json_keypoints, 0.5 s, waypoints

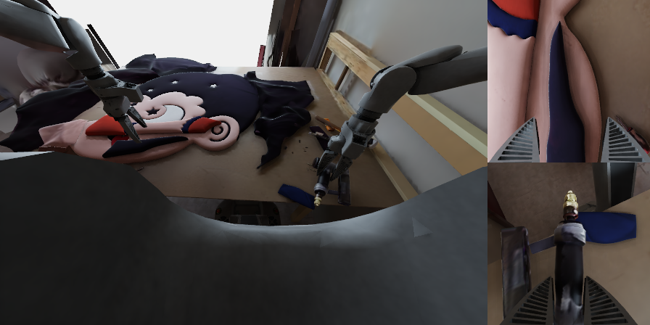R 72 -304 68, -22 12 -97, 49 87 0, 43. L 266 497 124, 0 0 -100, -98 -18 0, 96. Base. Head 0 54. Camera -227 27 557, 60 0 -80, 0 -100 0
{"right": {"points": [99.1, -319.2, 184.0, 56.7, -331.9, 68.1, 87.6, -276.8, 68.0]}, "left": {"points": [266.1, 497.1, 244.0, 208.5, 486.5, 124.3, 322.9, 507.0, 123.8]}, "base": [0.0, 0.0, 0.000], "head": [-0.002, 0.939]}

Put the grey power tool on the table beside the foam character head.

{"right": {"points": [132.5, -125.9, 188.8, 100.3, -121.8, 72.9, 109.1, -103.9, 72.8]}, "left": {"points": [266.0, 497.2, 244.2, 208.3, 486.4, 124.4, 322.6, 506.9, 123.9]}, "base": [0.0, -0.1, 0.000]}
